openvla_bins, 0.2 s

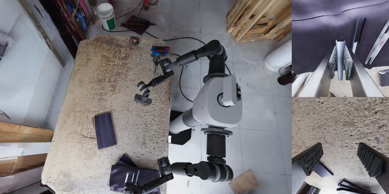R -48 60 1316, -20 32 93, 93 36 7, 62. L -84 706 1166, 4 14 99, -97 -24 7, 12. Camera 1436, 0 -31 -95

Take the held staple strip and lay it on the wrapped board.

128 128 128 128 128 128 199 135 137 126 130 128 127 0
